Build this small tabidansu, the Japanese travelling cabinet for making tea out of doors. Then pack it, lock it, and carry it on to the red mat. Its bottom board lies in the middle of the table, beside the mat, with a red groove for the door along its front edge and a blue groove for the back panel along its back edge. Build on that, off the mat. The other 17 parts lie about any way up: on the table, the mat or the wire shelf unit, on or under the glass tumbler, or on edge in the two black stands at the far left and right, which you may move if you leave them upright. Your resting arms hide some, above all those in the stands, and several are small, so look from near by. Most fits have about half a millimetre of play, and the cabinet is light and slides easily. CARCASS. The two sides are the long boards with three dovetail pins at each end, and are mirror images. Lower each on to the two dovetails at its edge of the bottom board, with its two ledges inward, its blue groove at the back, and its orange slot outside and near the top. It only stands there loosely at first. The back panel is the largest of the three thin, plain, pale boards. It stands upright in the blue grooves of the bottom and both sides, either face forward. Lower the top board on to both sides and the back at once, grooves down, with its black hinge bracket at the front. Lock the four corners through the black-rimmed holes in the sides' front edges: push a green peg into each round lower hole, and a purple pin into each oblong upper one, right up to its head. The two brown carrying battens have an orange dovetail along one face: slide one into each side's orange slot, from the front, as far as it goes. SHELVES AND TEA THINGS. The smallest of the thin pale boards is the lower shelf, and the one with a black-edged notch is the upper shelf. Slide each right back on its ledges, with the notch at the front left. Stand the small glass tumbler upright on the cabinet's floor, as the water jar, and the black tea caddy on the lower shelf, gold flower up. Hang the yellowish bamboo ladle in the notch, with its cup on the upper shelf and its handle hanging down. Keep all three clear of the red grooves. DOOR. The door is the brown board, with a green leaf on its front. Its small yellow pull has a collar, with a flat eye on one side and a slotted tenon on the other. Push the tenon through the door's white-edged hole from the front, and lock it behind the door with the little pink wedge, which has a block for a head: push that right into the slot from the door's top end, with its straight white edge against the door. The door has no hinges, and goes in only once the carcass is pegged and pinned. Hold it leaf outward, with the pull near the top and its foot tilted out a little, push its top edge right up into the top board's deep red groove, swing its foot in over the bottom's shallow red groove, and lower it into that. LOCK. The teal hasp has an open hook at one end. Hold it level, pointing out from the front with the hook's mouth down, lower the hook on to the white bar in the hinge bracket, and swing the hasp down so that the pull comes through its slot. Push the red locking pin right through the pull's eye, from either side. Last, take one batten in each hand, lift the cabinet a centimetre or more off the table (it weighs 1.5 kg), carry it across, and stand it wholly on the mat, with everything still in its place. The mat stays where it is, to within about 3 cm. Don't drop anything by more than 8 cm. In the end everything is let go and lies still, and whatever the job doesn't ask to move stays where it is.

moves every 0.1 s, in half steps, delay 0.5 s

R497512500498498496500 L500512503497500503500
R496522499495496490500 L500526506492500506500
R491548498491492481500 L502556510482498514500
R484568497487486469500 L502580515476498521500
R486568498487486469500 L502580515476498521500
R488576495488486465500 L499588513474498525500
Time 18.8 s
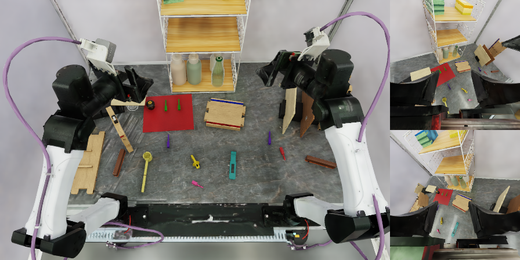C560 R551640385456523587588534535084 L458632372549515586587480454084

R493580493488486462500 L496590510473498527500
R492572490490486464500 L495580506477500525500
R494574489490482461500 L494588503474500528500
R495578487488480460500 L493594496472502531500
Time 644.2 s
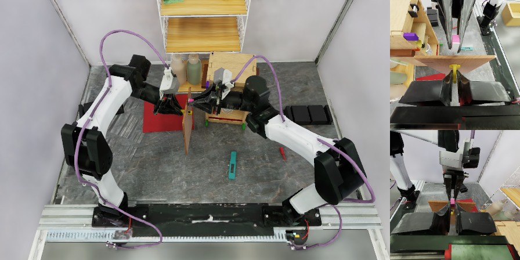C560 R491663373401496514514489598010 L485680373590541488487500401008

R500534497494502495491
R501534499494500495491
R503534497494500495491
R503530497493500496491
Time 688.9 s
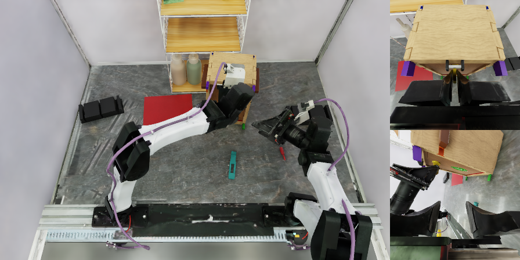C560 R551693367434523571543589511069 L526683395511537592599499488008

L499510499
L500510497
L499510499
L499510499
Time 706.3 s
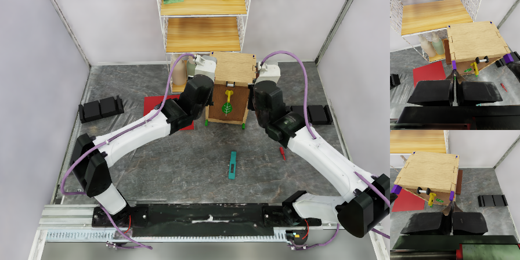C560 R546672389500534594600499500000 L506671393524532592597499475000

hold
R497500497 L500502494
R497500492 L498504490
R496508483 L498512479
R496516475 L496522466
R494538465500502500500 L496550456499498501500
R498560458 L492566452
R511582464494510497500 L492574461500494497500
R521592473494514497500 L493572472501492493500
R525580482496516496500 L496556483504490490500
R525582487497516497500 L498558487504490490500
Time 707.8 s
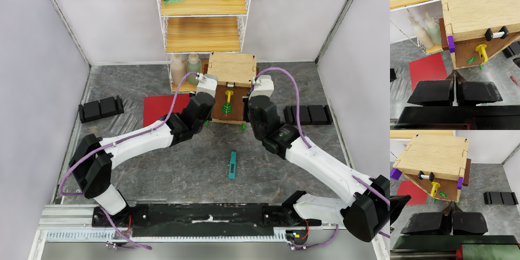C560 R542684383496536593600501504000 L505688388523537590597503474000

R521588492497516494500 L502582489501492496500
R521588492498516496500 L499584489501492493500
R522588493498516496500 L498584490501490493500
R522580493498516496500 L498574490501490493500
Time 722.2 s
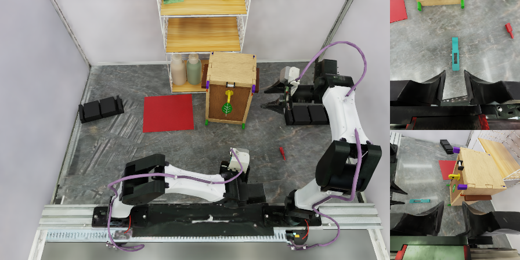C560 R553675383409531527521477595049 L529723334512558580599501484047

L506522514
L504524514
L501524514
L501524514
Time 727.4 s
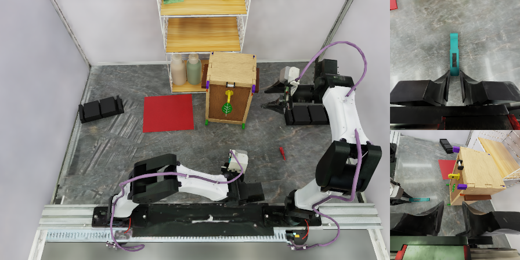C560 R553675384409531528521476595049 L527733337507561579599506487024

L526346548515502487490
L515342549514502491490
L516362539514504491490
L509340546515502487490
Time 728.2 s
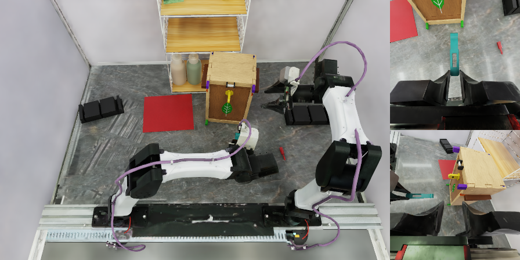C560 R553675384409531528521476595049 L534703347508563577599504487024

L465370539514504496490
L463346547517504491490
L466360561518502489490
L468392562515502495490
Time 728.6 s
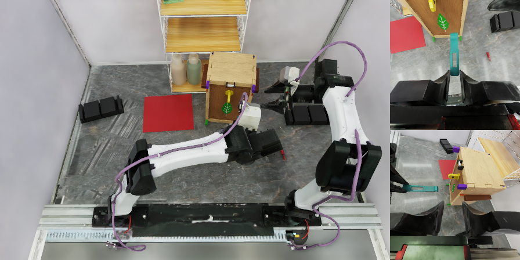C560 R553675384409531528521476595049 L532685354509563577599501487024

L484432556514502499490
L501460550513502501490
L512476538511504499490
L517476532514504494490
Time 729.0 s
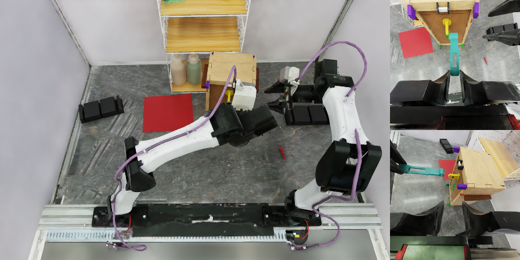C560 R553675384409531528521476595049 L525669360511562578599500487024

L516470528517502491490
L518468527518500486490
L520454526519500482490
L521448524522498479490
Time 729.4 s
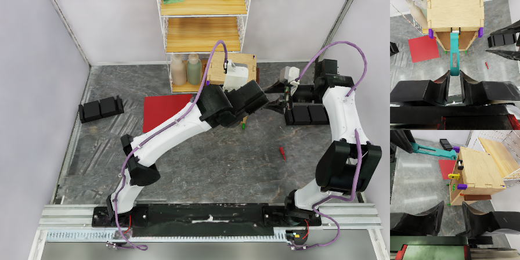C560 R553675384409531528521476595049 L522665367508563577599504486024

L520448523523498478490
L518448522523498478490
L517442520523498478490
L518428522524498473490
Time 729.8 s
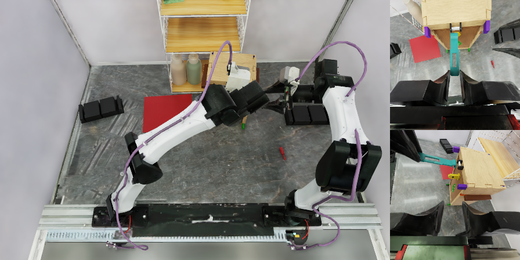C560 R553675384409531528521476595049 L522670368506566575598508485024

L517422520524498473490
L515424519524498476490
L514426518524498476490
L514428518523498478490
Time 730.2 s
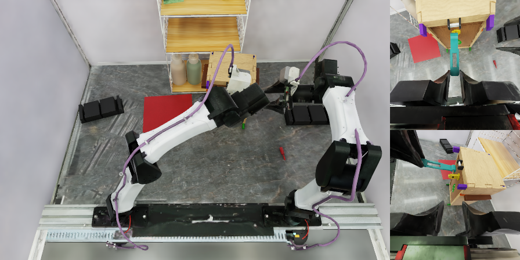C560 R553675384409531528521476595049 L522674369505567574598510484024

L514428518523498478490
L512430516522498479490
L512442516519496482490
L513458515516496485490
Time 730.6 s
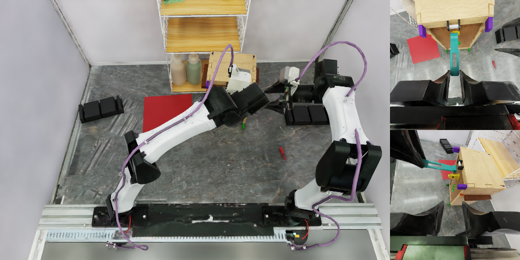C560 R553675384409531528521476595049 L522674369506566575598509484024

L513470515514496488490
L510484509508498494490
L504500501
L501508496
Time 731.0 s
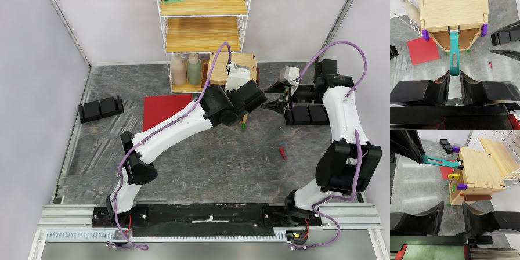C560 R553675384409531528521476595049 L522668370510563577599504483023

L501514496
L500514494
L500514494
L500514494
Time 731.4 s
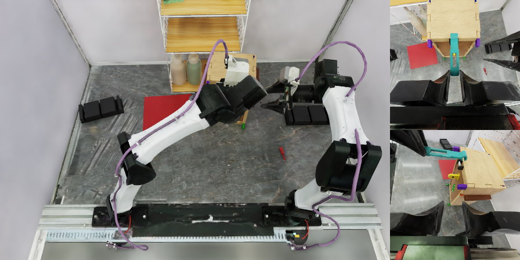C560 R553675384409531528521476595049 L524663372512556582599499486023

L500514497
L500514497
L500512497
L501512496
L503510497
L504510498
L504508498
L504506498
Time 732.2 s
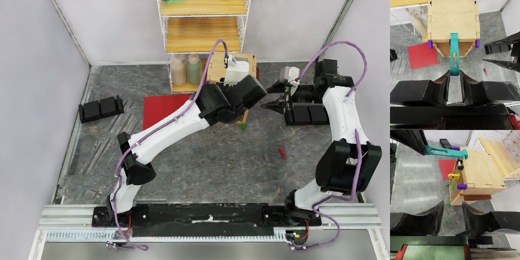C560 R553675384409531528521476595049 L523663372511556582599500486023

L503506500
L501506501
L501504501
L501504501
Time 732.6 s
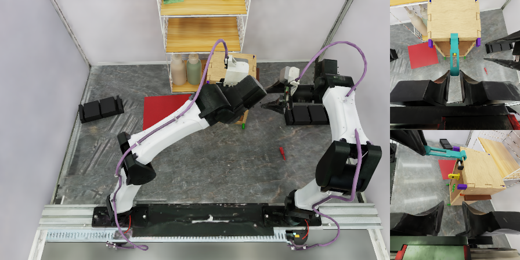C560 R553675384409531528521476595049 L523664372512557581599500486023

L503504500
hold
hold
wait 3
L500502500499498499490
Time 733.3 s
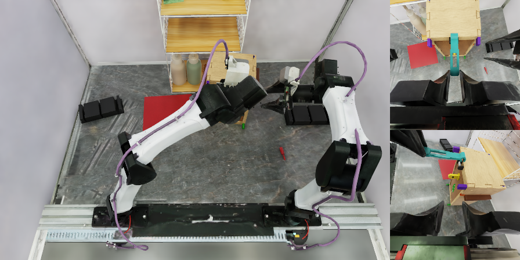C560 R553675384409531528521476595049 L524664372511558581599501486023

hold
L500504500496498502490
L500504500
L500502497494496500490
L497500494494496497490
L497496494494496497490
L496498496
L496496496
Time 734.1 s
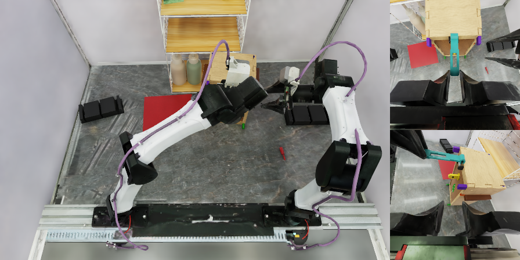C560 R553675384409531528521476595049 L524665372511559580599502486024

L496498496
L496498496
L497498497
L497498497
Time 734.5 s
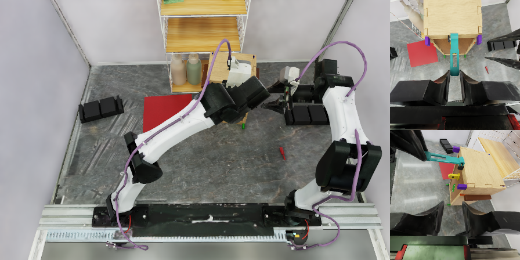C560 R553675384409531528521476595049 L524666372509560579599502487024

L497498497
hold
hold
hold
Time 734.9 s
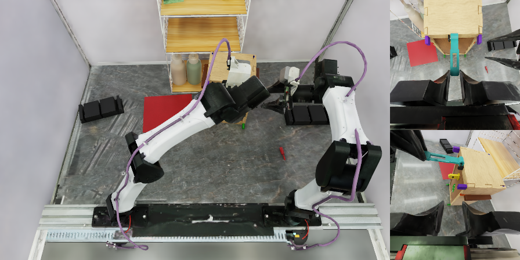C560 R553675384409531528521476595049 L524666371509561579599501487024

hold
hold
L497498500
hold
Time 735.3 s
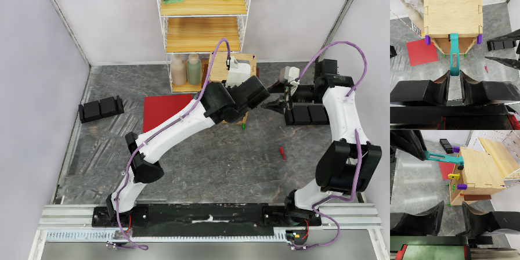C560 R553675384409531528521476595049 L524666371509561579599501487024

L496500502
L496500502
L496500502
L496500502
L494500500
L496500502
L496500502
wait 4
L497500503
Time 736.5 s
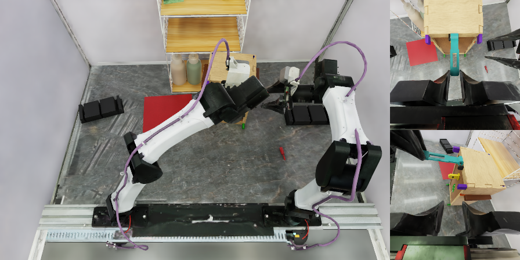C560 R553675384409531528521476595049 L524666371510561579599501487024

L497500503
L496500504
L497502506
L499502504
hold
L501494501
L501496501
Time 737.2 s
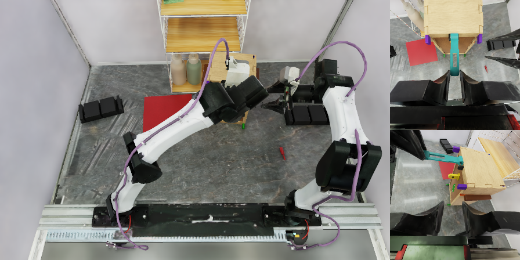C560 R553675384409531528521476595049 L524666371510561579599501487024

hold
L501494501
L500490500504500496490
L500490500504500496490
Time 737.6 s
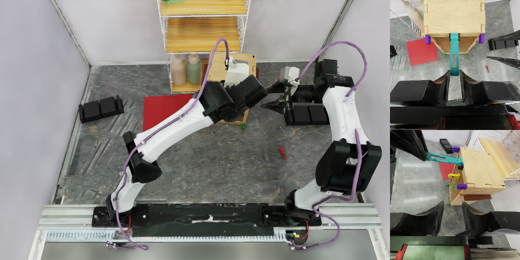C560 R553675384409531528521476595049 L523667372509562578599502487024

L501490501
L501490501
L501492501
L501490501
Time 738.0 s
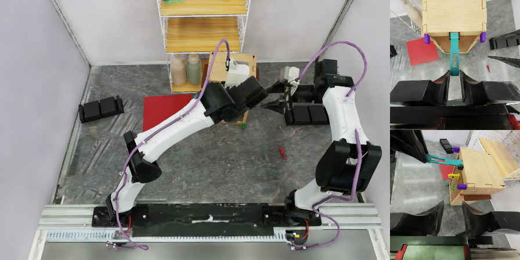C560 R553675384409531528521476595049 L523668372509563578599503487024

L501492501
L501490501
L501490501
L501492501
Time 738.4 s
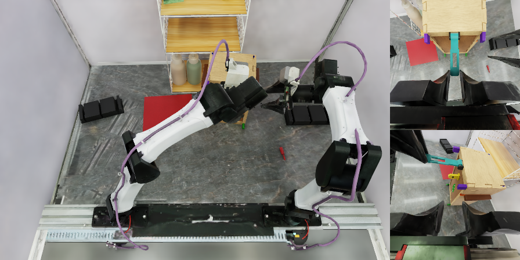C560 R553675384409531528521476595049 L523669372509562578599502487024

L501492501
L501492501
L501496501
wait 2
L501502501
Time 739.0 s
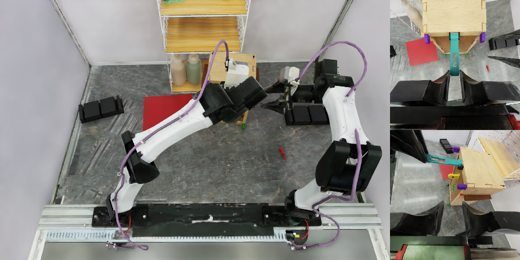C560 R553675384409531528521476595049 L523668372510562578599501487024

hold
L501504501
L501506501
L501508501
L501508501
L501508501
L501508501
L501508501
L501508501
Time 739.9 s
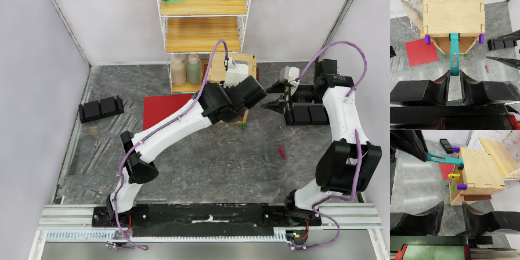C560 R553675384409531528521476595049 L523668372510561578599500487024

L501508501
L501506501
L501506501
L501504501
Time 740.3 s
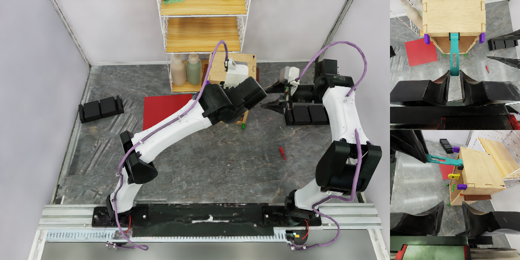C560 R553675384409531528521476595049 L523669372510562578599501487024

L501504501
L501504501
hold
hold
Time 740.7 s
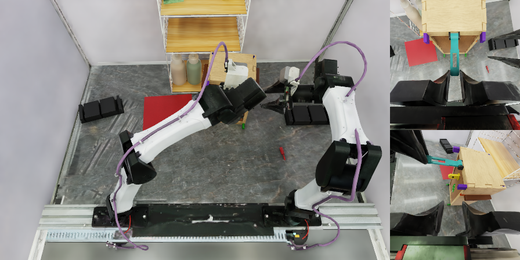C560 R553675384409531528521476595049 L523669372510561578599501487024

hold
hold
hold
L500504500501500501508
L500506500
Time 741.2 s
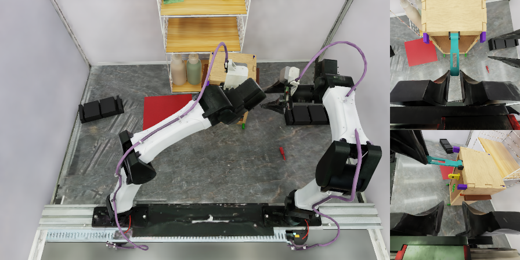C560 R553675384409531528521476595049 L523670372510561578599501487024

L500512500506500500500
L499516501506500500500
L500524503510500498500
L503524506513500498500
L502528507515500498500
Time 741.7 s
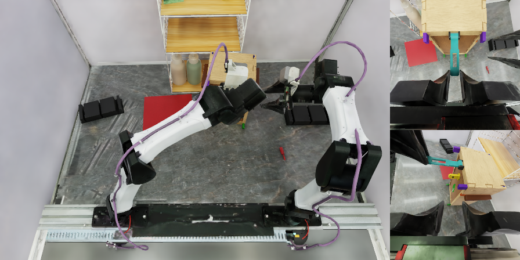C560 R553675384409531528521476595049 L523670372510561579599501487024

L502526510518498498500
L502524513518498498500
L502524513518498498500
L502524515518498498500
